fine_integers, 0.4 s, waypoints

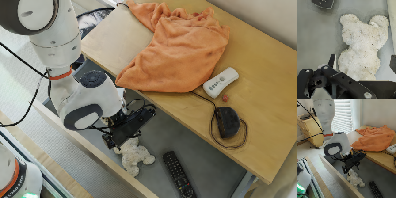R 337 -129 -118, 1 -30 -95, -99 13 -5, 88. Camera 131 -400 912, 33 28 -90, 65 -76 0
33666,-12883,-11814,19239,-21986,3479,8780

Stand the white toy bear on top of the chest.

33810,-5765,-9439,19157,-21688,4200,8780
